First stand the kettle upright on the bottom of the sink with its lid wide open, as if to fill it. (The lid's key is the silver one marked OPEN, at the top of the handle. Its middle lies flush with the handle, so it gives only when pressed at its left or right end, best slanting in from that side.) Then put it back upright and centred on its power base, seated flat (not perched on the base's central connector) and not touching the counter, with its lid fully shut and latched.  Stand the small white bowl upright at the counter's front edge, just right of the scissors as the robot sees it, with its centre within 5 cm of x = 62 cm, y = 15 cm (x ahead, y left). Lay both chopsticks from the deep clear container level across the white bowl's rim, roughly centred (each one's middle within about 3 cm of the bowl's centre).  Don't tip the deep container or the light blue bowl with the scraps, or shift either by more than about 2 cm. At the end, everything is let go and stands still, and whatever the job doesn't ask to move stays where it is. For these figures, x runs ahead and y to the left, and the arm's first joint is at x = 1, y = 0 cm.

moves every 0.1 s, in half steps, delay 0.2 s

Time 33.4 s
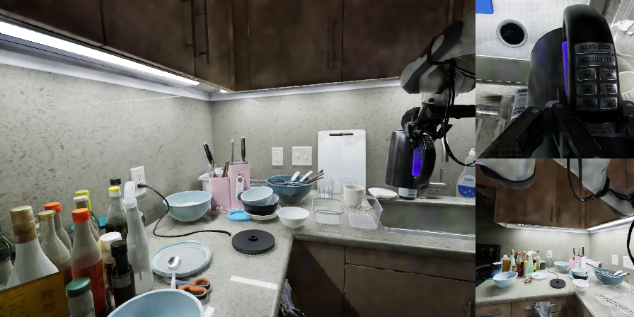C509 R665530464505593537401499516041e623461327

R334442434503470498490
R339444435506470499490
R341440439508470497490
R346436446511470498490
R348436449514470496490
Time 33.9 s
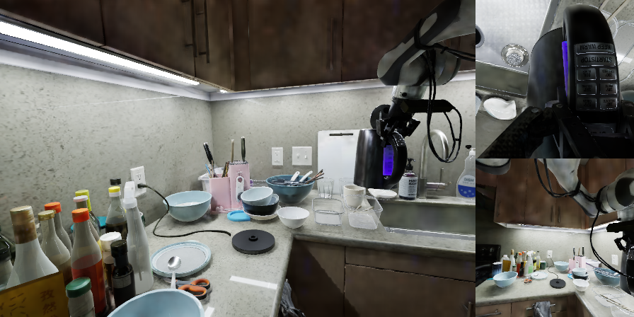C509 R630529455496594534400497495041e618455316

R348436453514468496490
R349436455514468496490
R349436458514468496490
R350436460515468498490
R350436464515468498490
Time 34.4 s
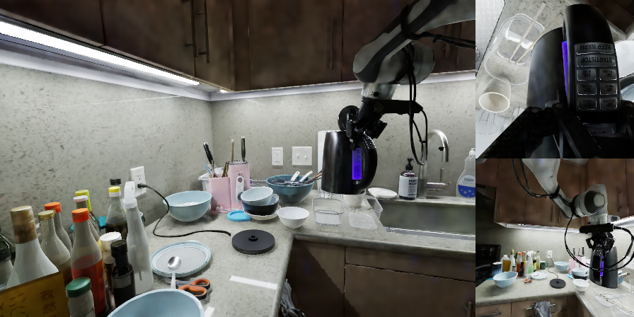C509 R596529445488594531404496474041e614452307

R349436467515468498490
R348434468515468498490
R347434471514468500490
R348434472514468500490
R351434477514468500490
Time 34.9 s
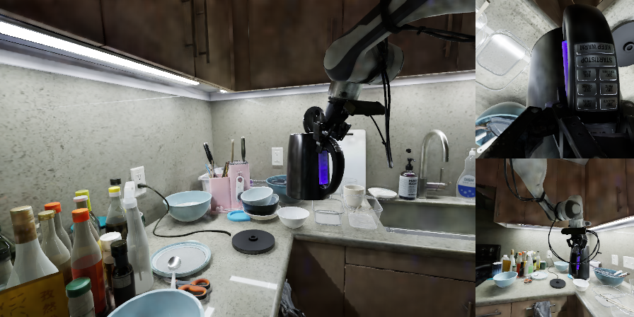C509 R563529435481594528412496453041e611451304

R352434486515470502490
R364448498514474503490
R375464507514476503490
R397496517512482504490
R413522524512484504490
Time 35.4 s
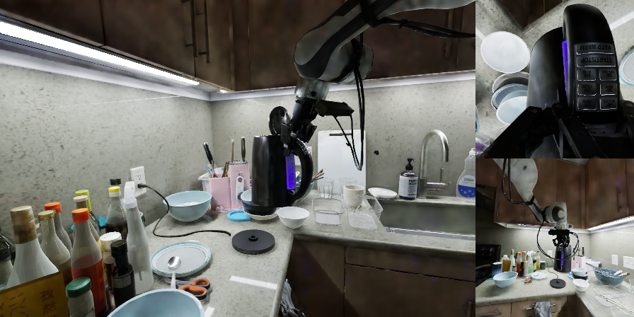C509 R536530425476594524424497435041e606452305

R438546529512490504490
R456560532510494505490
R475558532510498505490
R487550529510500505490
R492520529511502507490
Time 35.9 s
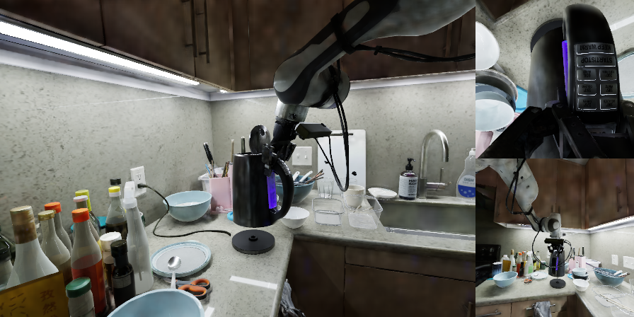C509 R524548424475594522430498429041e600455311

R491492527511502507490
R490464525511502510490
R487446525511502510490
R489436524511502510490
R489436524511502507490
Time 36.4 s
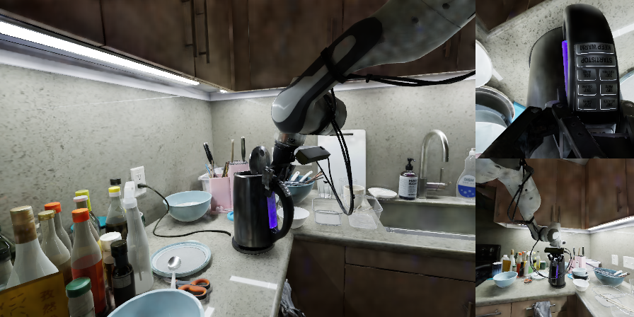C509 R525560424475594522430498429041e598458315

R490436522511502507490
R490438522511502507490
R491442520509502506490
R496454512505502504490
R500472507
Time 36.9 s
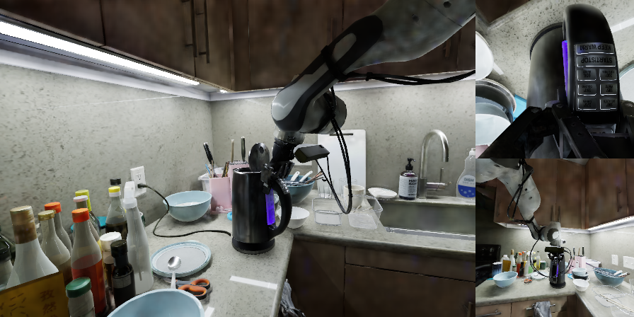C509 R523555426473593526429499429041e598457315

R504494502
R504508500
R503514498
R502514496
R501512497
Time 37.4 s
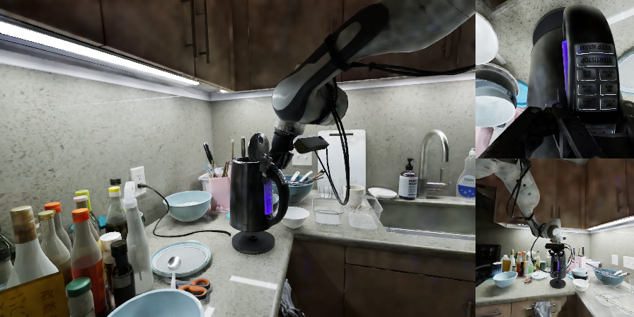C509 R523550428472592528429500429041e599456313

R500510500
R498506501
hold
hold
R497496502
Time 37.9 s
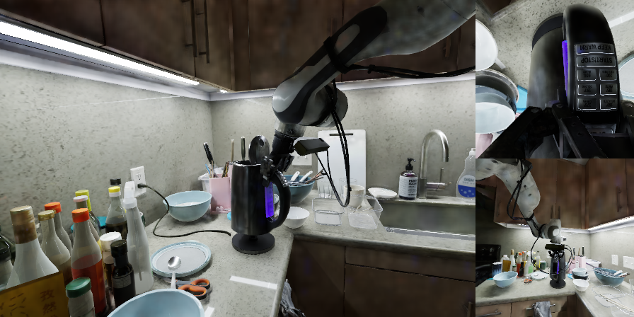C509 R524552427472592527429499430041e599457314

R497496502
R500508500
R501520497503500501490
R501538497
R501554497
R500556500
R501552502
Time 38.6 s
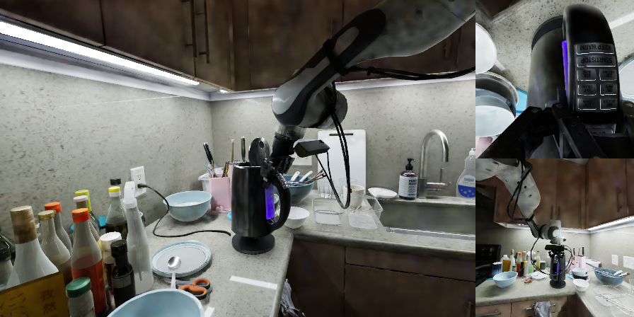C509 R524555426473593526429499430041e598457315

R499544503506498501490
R499536503507498500490
R499530503507498500490
R500528500507498500490
R502524499506498501490
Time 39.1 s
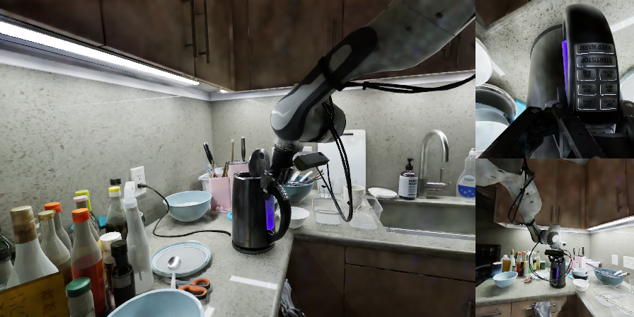C509 R523563427473593526428499431041e597459317

R502522496
R502516496
R502510496
R504510495
R504510495
